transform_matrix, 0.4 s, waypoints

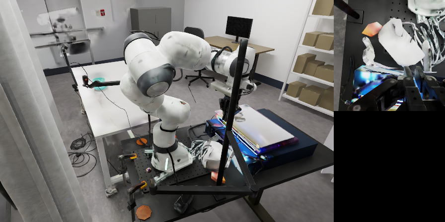R -64 -300 287, -6 18 -98, 99 14 -3, 12. Camera -766 255 836, 81 -28 -51, -33 -94 0
matrix: -0.134 0.989 -0.056 -0.064 0.973 0.142 0.182 -0.300 0.188 -0.030 -0.982 0.287; gripper: 0.012

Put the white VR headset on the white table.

matrix: -0.222 0.967 -0.123 -0.058 0.944 0.245 0.220 -0.250 0.242 -0.067 -0.968 0.222; gripper: 0.072
